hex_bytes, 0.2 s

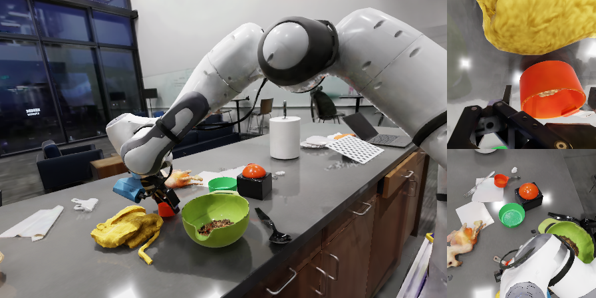R -214 378 686, 22 94 25, -76 1 65, 88. Camera 397, -2 25 97, 100 8 0

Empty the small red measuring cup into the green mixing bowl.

8057FB7FB800800800011
